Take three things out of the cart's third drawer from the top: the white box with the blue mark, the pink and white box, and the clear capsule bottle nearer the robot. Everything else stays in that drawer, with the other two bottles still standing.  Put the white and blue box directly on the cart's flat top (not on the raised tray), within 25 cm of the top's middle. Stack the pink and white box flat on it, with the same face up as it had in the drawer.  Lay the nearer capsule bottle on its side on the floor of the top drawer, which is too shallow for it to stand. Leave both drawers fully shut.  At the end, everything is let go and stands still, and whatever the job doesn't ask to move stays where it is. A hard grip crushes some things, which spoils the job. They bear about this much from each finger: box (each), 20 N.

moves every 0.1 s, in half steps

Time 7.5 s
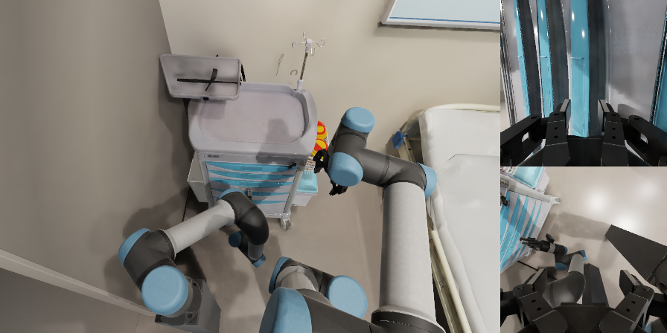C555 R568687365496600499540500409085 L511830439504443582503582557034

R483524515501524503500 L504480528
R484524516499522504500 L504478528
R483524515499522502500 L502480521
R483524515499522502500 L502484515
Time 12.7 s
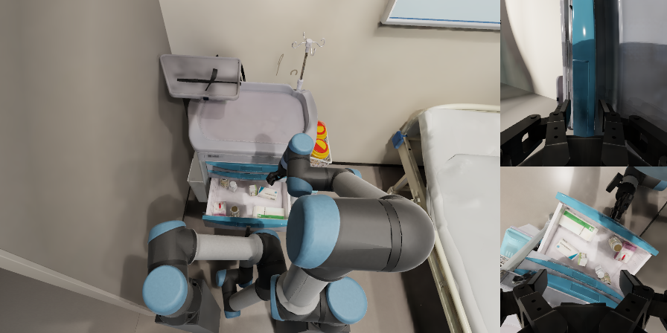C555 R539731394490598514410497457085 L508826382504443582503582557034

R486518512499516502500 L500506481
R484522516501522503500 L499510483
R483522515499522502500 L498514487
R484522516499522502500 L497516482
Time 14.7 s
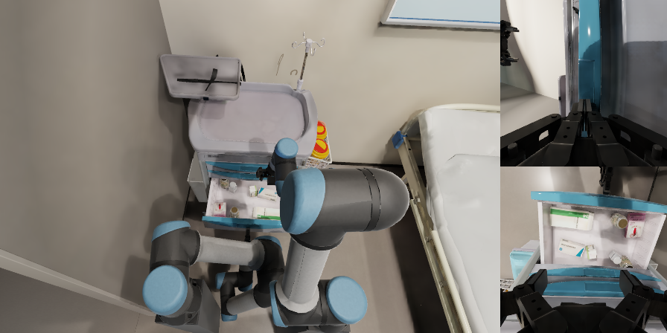C555 R532742402492598518400493497085 L508826377504443582502582557002

R496506505500504500500
R495504503500504500500 L499496502
R494504505
R494504505500504500500 L499496502
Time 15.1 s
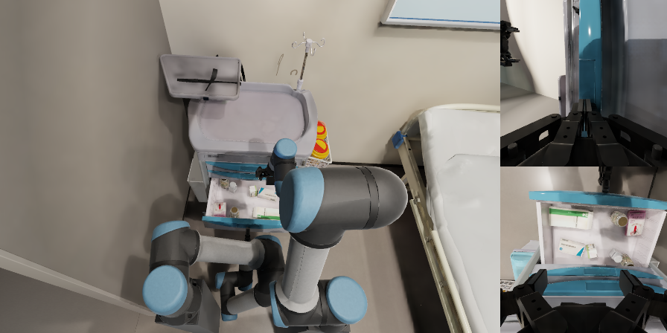C555 R531743403493598519400493499085 L508825378504443582502582557002

R497506503500504500500
R497506503500506500500 L501498503
R496506505
R494506505500504500500 L501496503
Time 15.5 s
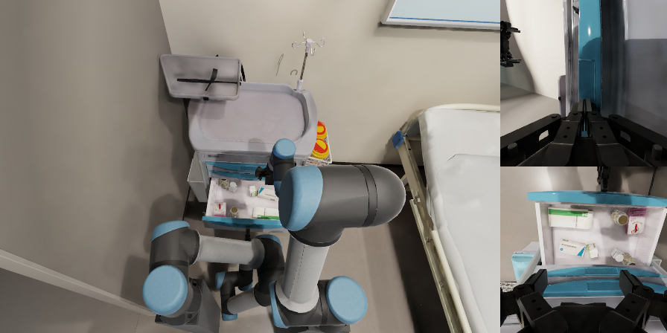C555 R531744403493598519400493502085 L508825378504443582502582557002

R494504505500504500500
R494504505 L501496503
R496504505499504502500
R497504503
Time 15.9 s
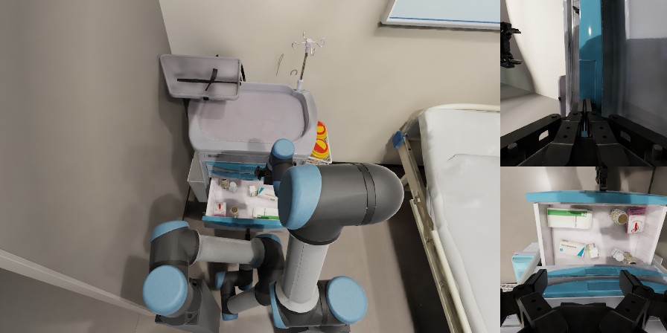C555 R530745403493598519400492504085 L508825378504443582502582557002

hold
hold
hold
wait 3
R501512503499506502485
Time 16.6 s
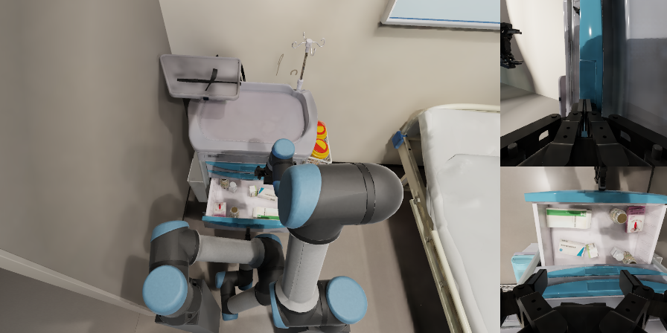C555 R530745404493598519400492505085 L508825378504443582502582557002

R503522505498514506485
R504532508497518510486
R504532508499518510500
R505524504498512506500
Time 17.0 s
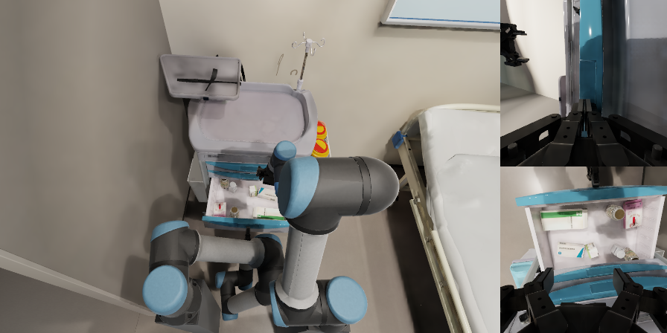C555 R530750405490598519402487514070 L508825378504443582502582557002

R505524504498514506500
R505528504498514508500
R506536506497518510500
R507534504497518510500
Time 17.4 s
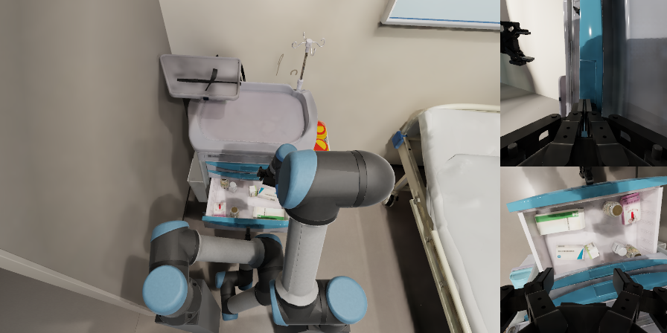C555 R531755406487597519404483523070 L508825378504443582502582557002

R505524504498514508500
R505524504498514508500
R505526504498514508500
R506534506498518508500
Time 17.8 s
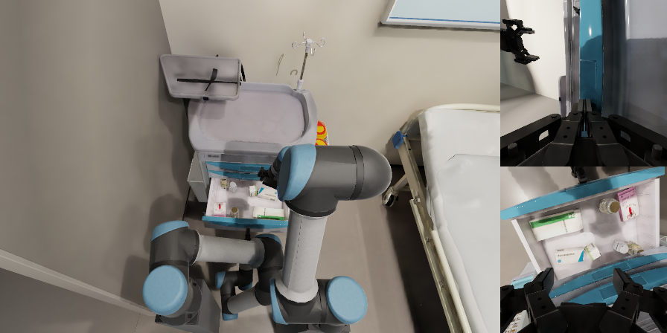C555 R531759407484597519408479532070 L508825378504443582502582557002

R506532506498518508500
R505524504498514506500
R507524504498514508500
R506526506498514508500
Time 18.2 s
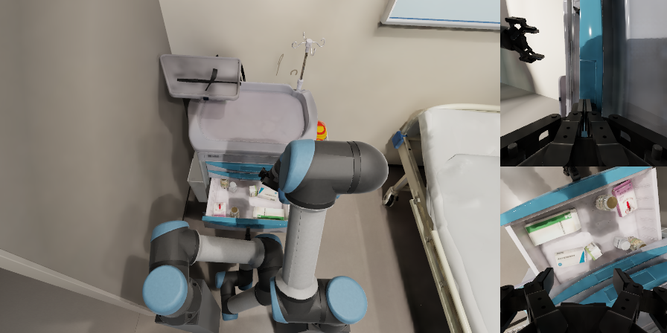C555 R532764408482596519412475540070 L508825378504443582502582557002

R506534506497518510500
R506532506497518510500
R505524506498514508500
R505524504498514508500
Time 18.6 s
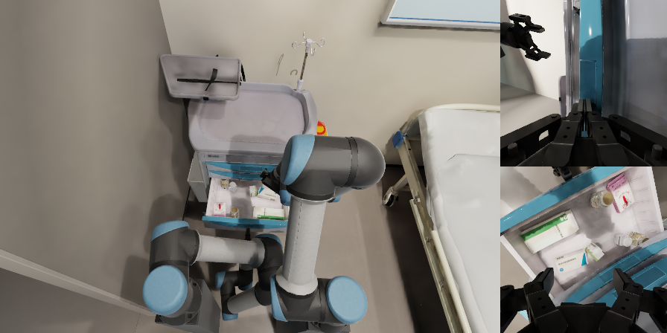C555 R533769409479596520417472549070 L508825378504443582502582557002

R505526506498514508500
R508532507497518510500
R508532509497518510500
R506524506498514506500
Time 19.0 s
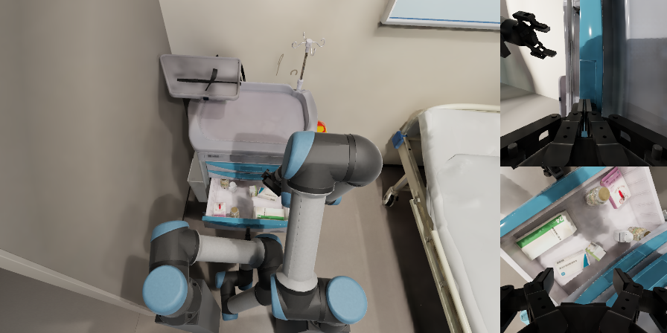C555 R533774411476595521425468557070 L508825378504443582502582557002

R505524506498514506500
R505526506498514506500
R506532508497518510500
R506532508499518510500
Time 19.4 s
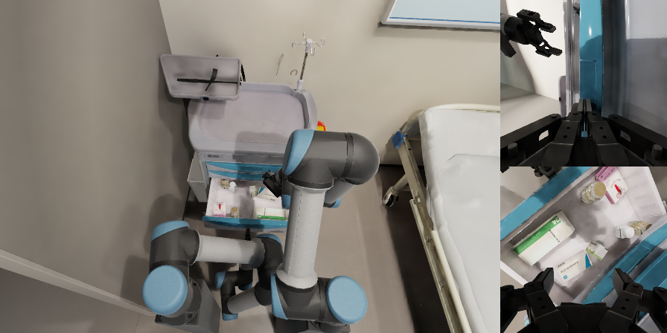C555 R534779412473594522432466564070 L508825378504443582502582557002

R506522506498514508500
R505524506498514506500
R506526506498514508500
R506534506497518510500
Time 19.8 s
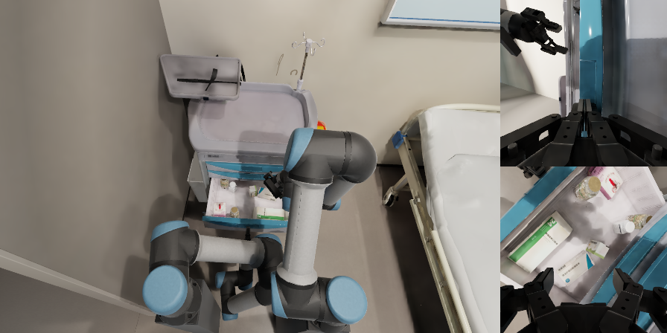C555 R534784413471593523439463571070 L508825378504443582502582557002

R508532507497518510500
R505522506498514506500
R506524506498514506500
R506526506498514508500
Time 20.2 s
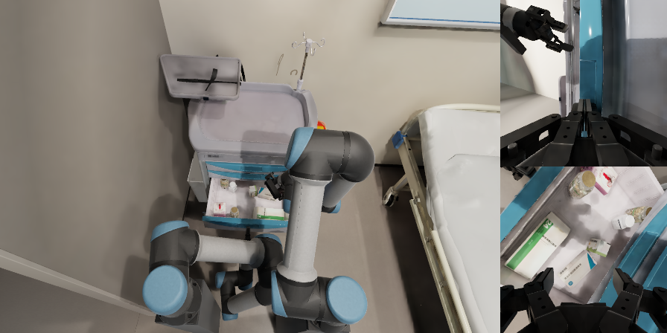C555 R535788414469592525448462576070 L508825378504443582502582557002

R506534508497518510500
R506532508499518510500
R505522506500514506500
R507522504498514506500
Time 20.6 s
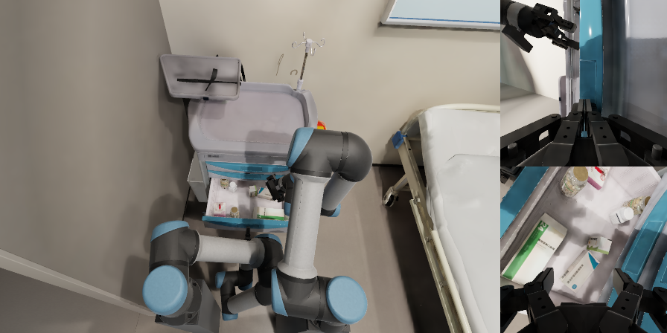C555 R535793415467590527457460581070 L508825378504443582502582557002

R506524506498514508500
R506534506497518510500
R506534508497518510500
R505524506498514506500
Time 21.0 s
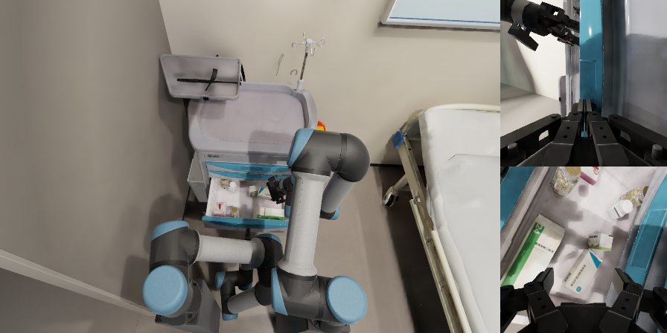C555 R536798416465589529468459586070 L508825378504443582502582557002

R506522506498512508500
R506524506498514508500
R508534507497518510500
R506534508497520510500
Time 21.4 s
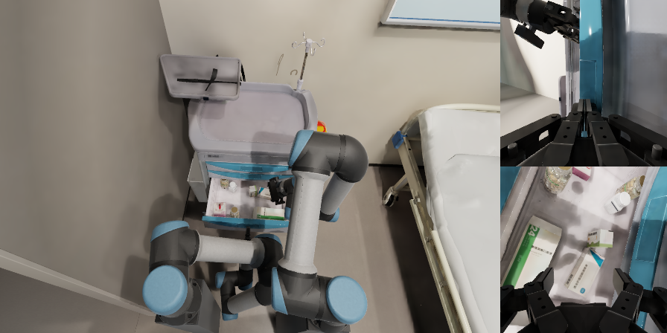C555 R537803418464588531478459589070 L508825378504443582502582557002

R505524504498514508500
R505522506498514508500
R506524506498514506500
R508532509498518508500
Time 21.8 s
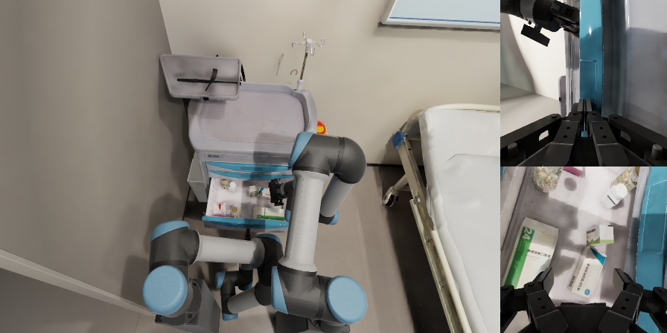C555 R537807419463587533486459590070 L508825378504443582502582557002

R506530506498516508500
R506530508499518510500
R506532508499518510500
R505532510497520510500
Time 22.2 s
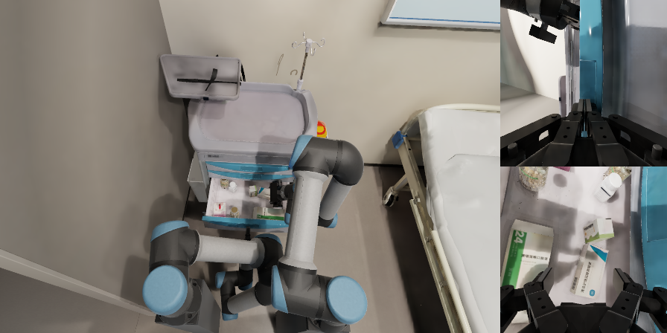C555 R538813420462585537500460592070 L508825378504443582502582557002

R506528506498516508500
R506526508497516510500
R504528508497516510500
R503532509497520510500
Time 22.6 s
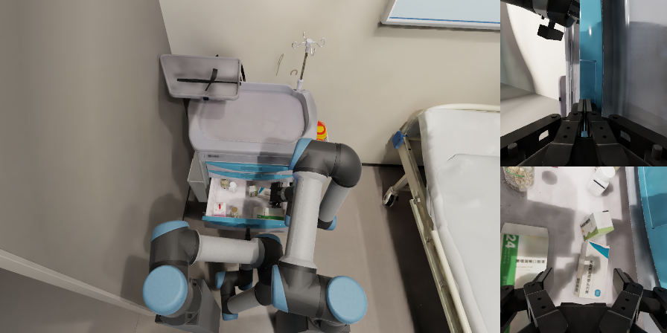C555 R538817422461583539510462592070 L508825378504443582502582557002

R503530509497520510500
R504526508498516508500
R504522508498512508500
R504520508498512506500
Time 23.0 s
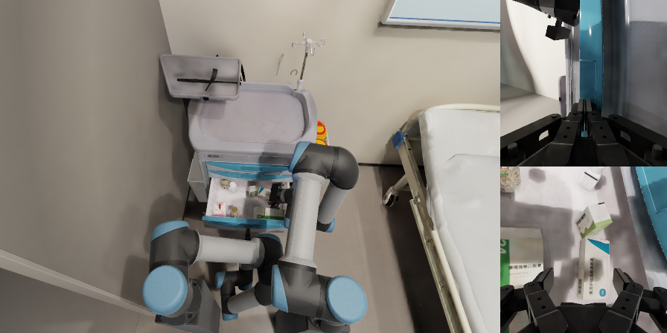C555 R539822424461582542522464591070 L508825378504443582502582557002

R504520508498514508500
R502518507498514506500
R501518504498512506500
R503516505499510504500
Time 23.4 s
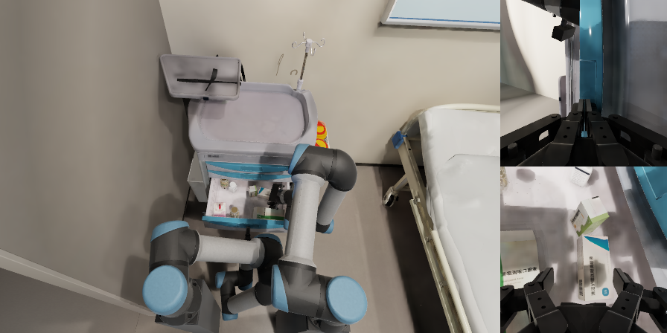C555 R539826425462581544530466589070 L508825378504443582502582557002

R501514504499508504500
R501512504499508504500
R501512504499506504500
R501510503499506504500
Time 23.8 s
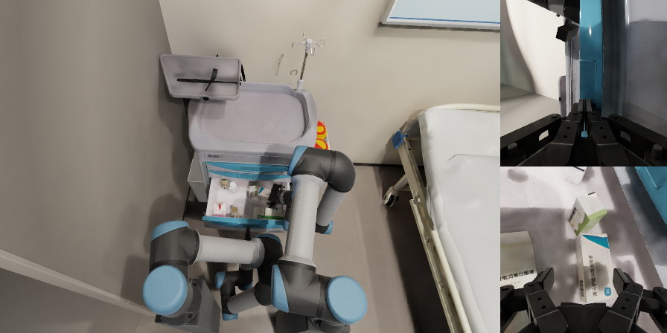C555 R539827426462580546535467588070 L508825378504443582502582557002

R501510503499506504500
R501508503499506504500
R501508503499506504500
R501508503
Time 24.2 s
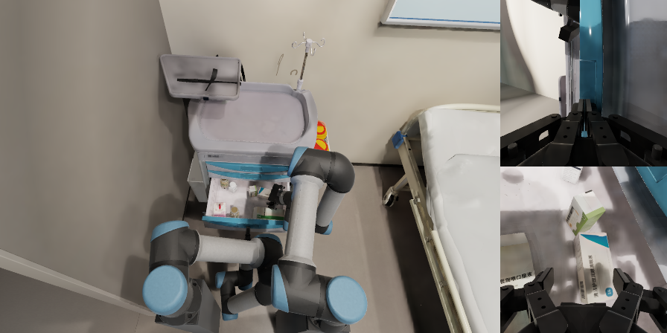C555 R539829426462580547539468587070 L508825378504443582502582557002

R502508501499504502500
R504506501499504502500
R502506501
R501506503499504502500
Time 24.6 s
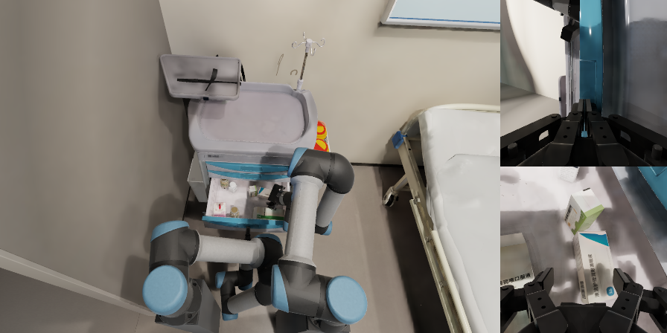C555 R539830427462579547541469586070 L508825378504443582502582557002

R501506503
R502506501499504502500
R502506501499504502500
R502506501
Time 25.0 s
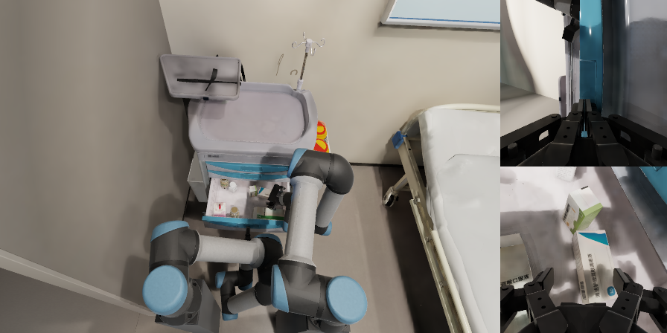C555 R539831427462579548543469585070 L508825378504443582502582557002

R501506503499504502500
R502506501
R502506501499504502500
hold
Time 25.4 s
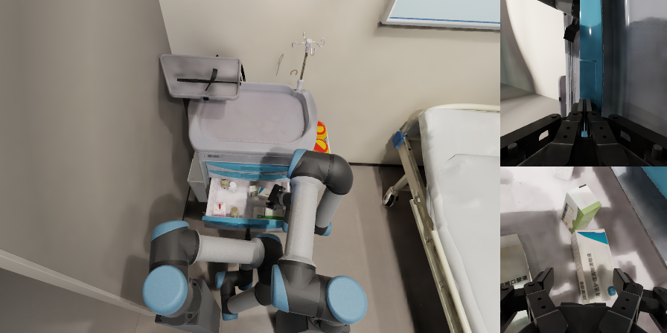C555 R539832428462579549545470584070 L508825378504443582502582557002

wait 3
R500502500
R499504502
R499504504
R499504504
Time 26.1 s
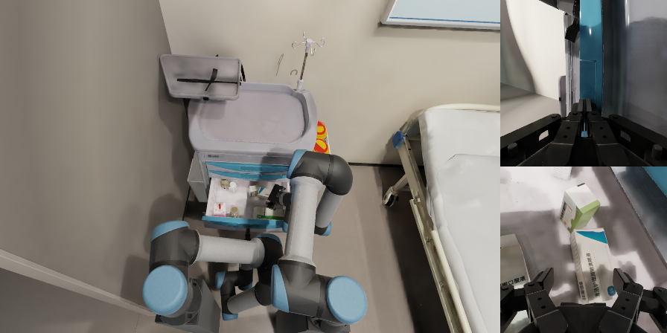C555 R539832428462579549545470584070 L508825378504443582502582557002

R497504503
R497504503
R497504503
R497506503
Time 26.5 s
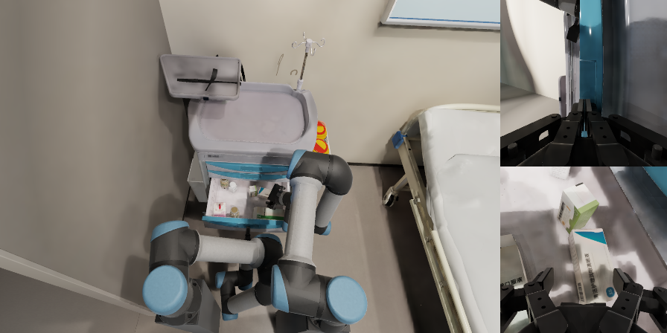C555 R539833429462579549545470584070 L508825378504443582502582557002

R497506503
R495506503
R495504503
R495504503
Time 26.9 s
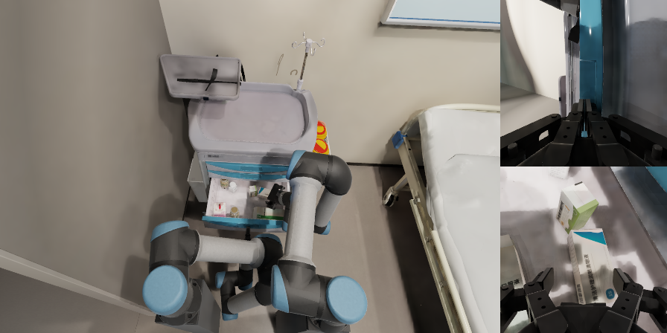C555 R539833430462579549545470584070 L508825378504443582502582557002

R497504503
R497506501
R496506501
R495506503
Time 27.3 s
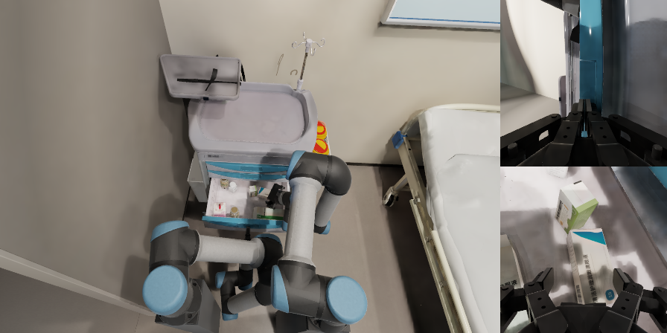C555 R539834430462579549545470584070 L508825378504443582502582557002

R495504503
R497504503
R496504501
R497506503
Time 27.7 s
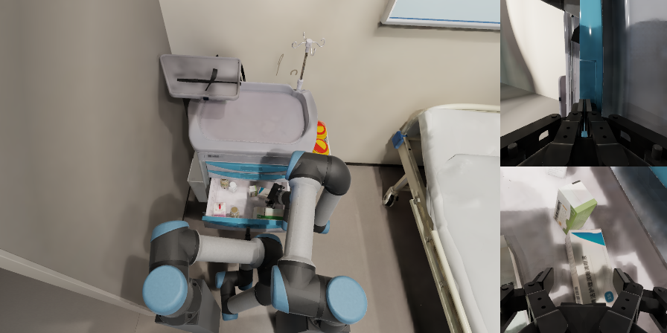C555 R538835431462579549545470584070 L508825378504443582502582557002

R495506503
R497506503
R495506503
R497506503
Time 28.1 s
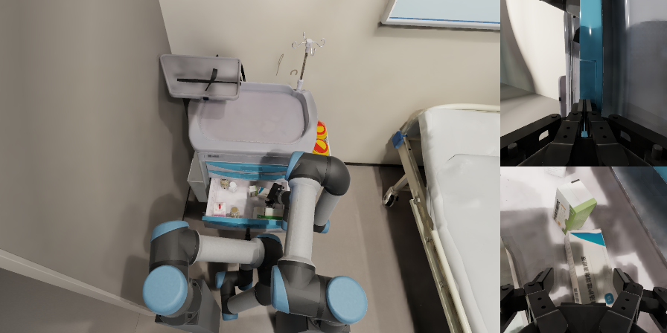C555 R538835432462579549545470584070 L508825378504443582502582557002

R497504503
R497504501
R497504501
R495506503
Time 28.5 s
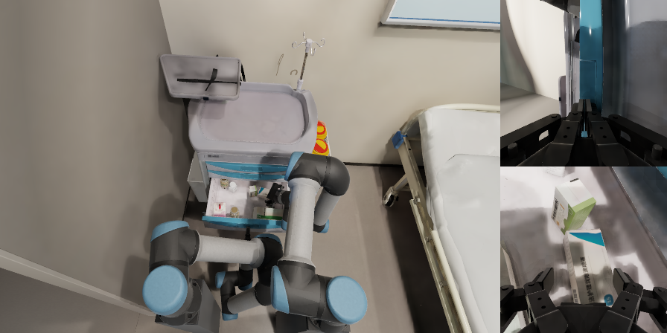C555 R538836433462579549545470584070 L508825378504443582502582557002

R497506503
R495506503
R497506503
R497504503
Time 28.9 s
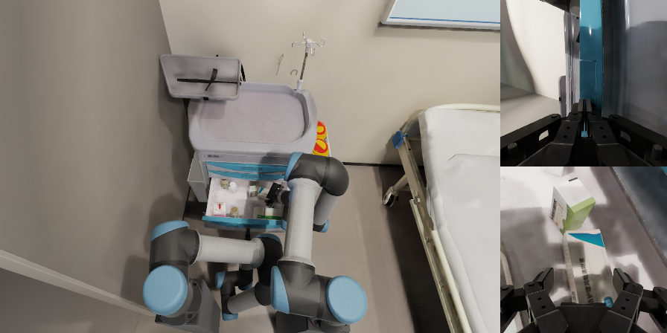C555 R538837433462579549545470584070 L508825378504443582502582557002

R497506503
R497504501
R497504501
R497504501
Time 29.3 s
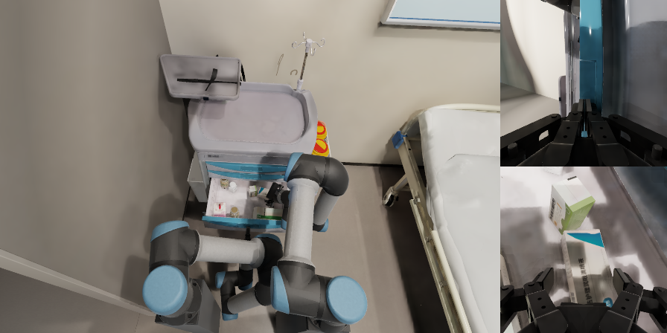C555 R538837434462579549545470584070 L508825378504443582502582557002

R497504503
R497504503
R495504503
R495506503
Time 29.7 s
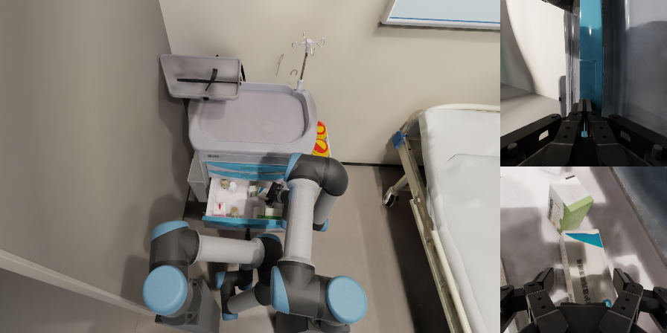C555 R537838435462579549545470584070 L508825378504443582502582557002

R495506503
R497506503
R497504501
R497506503
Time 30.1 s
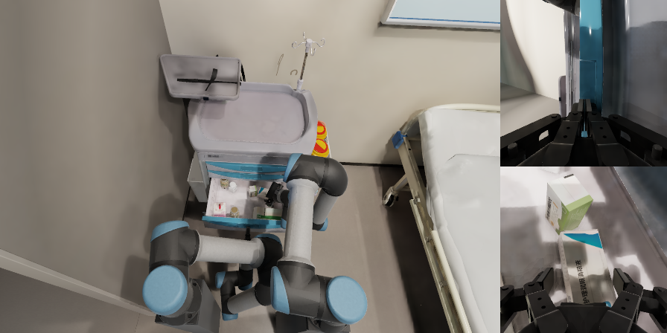C555 R537838435462579549545470584070 L508825378504443582502582557002

R495506503
R495506503
R496504501
R497504501
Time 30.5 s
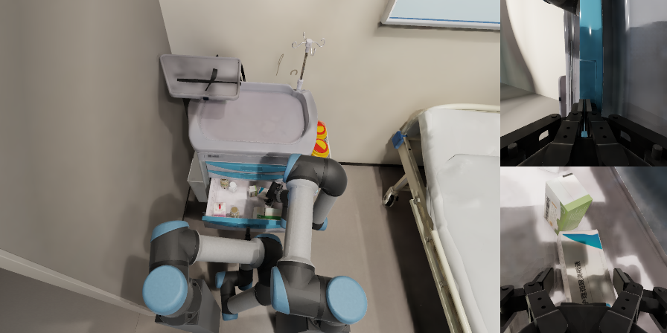C555 R537839436462579549545470584070 L508825378504443582502582557002

R497506503
R497504501
R496504501
R496504501
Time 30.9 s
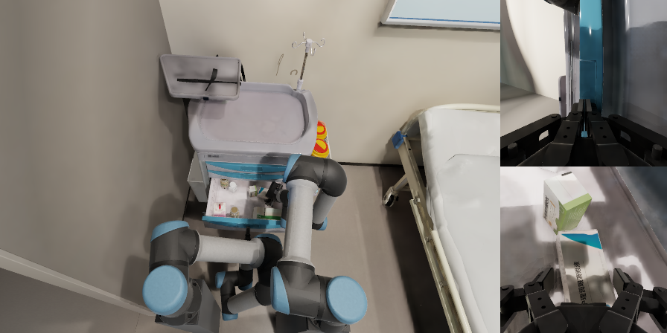C555 R537840437462579549545470584070 L508825378504443582502582557002

R495506503
R497506503
R497506503
R497504503
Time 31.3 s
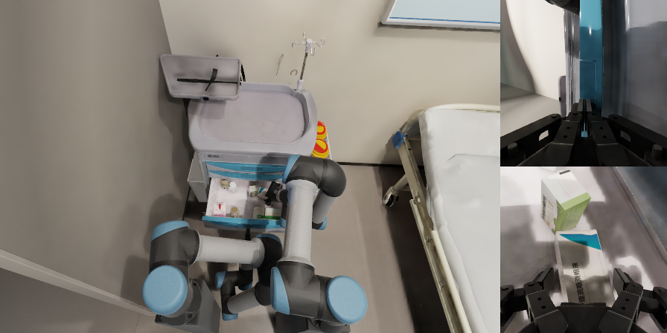C555 R537840437462579549545470584070 L508825378504443582502582557002

R495504503497500501500
R496506501
R495506503
R497504503
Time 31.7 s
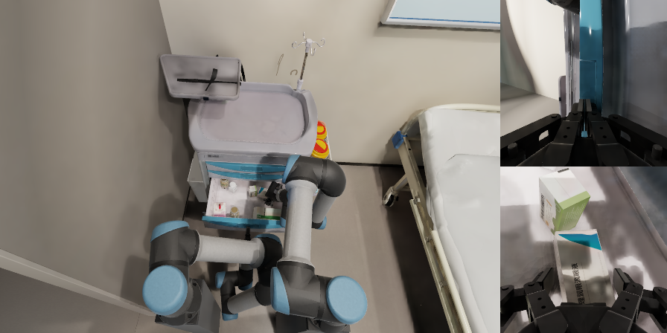C555 R536841438462579548546471584070 L508825378504443582502582557002

R496502499496500501500
R497500495
R496498492494500500500
R497496497
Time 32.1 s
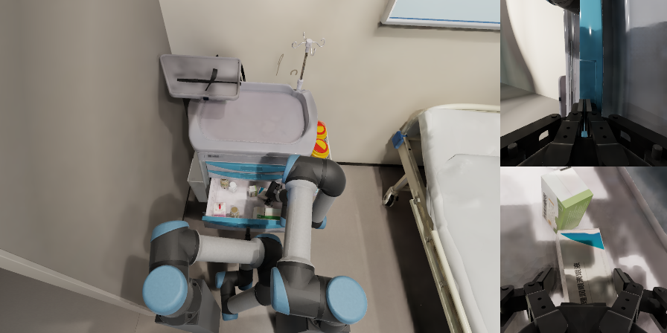C555 R536842437462580546546473585070 L508825378504443582502582557002

R497494497496500501500
R498494499496500501500
R499492497495500503500
R499492497495500503500
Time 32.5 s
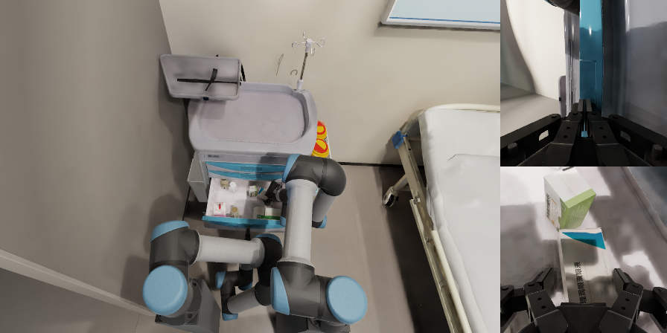C555 R536842436461581544546476585070 L508825378504443582502582557002

R499492497
R500492500496498501500
R500492500
R500492500496500501500
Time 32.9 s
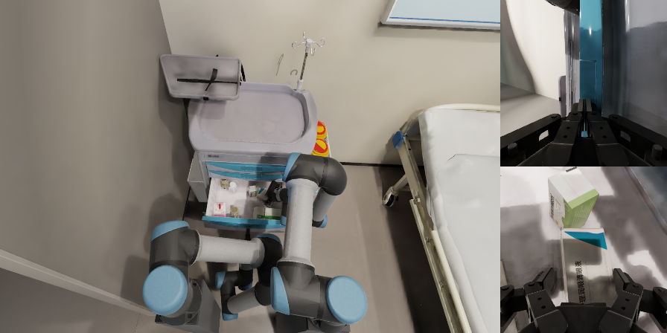C555 R536842435460582541546479586070 L508825378504443582502582557002

R500492500
R500490500496500501500
R500490500
R500490500496500501500
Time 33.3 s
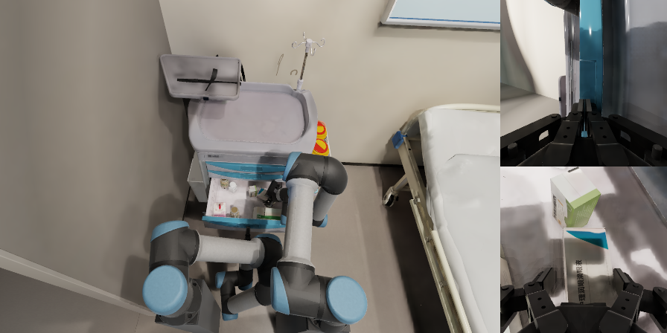C555 R536841434460583539546481587070 L508825378504443582502582557002

R500492500497500501500
R501492498495500503500
R501492498
R500490500495500503500
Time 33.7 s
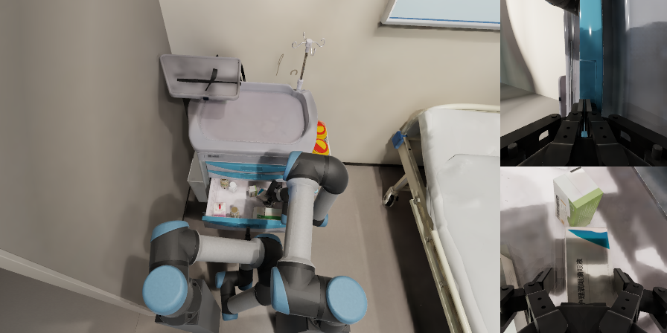C555 R535841433459584537546484587070 L508825378504443582502582557002

R500490500
R500490500496500501500
R503492499496500501500
R502492501
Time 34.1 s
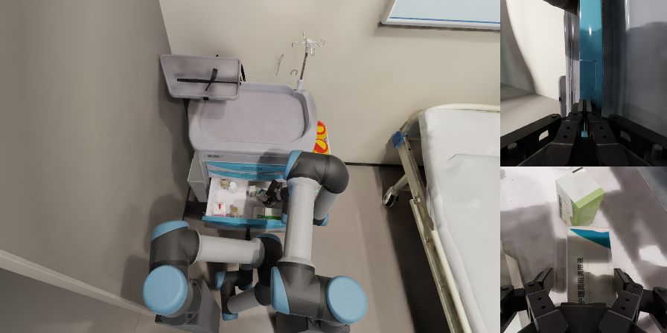C555 R535841432459584534546487588070 L508825378504443582502582557002

R500492500
R500490500497500501500
R500490500496500501500
R500490500496500501500
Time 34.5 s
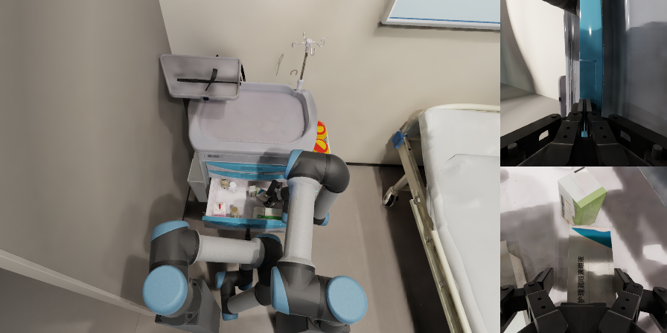C555 R535841431458585532546489588070 L508825378504443582502582557002

R500492500496498501500
R500490500
R500490500495500503500
R500490500
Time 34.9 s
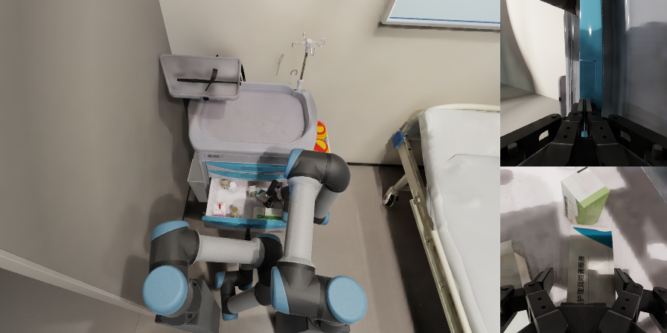C555 R535841430457585530546492589070 L508825378504443582502582557002

R500492500495500503500
R503492499
R502490501496500501500
R502490501
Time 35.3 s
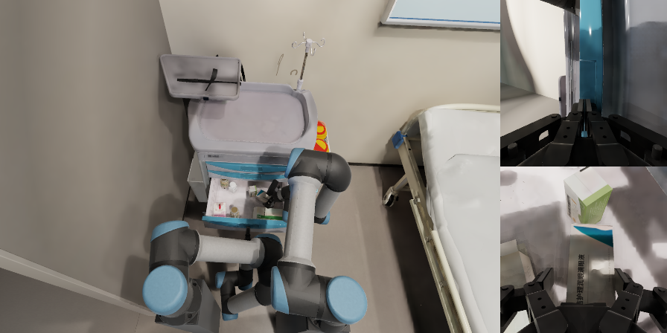C555 R535840429457586527546495589070 L508825378504443582502582557002

R501490503496500501500
R500492500495500503500
R500492500493500502500
R500492500
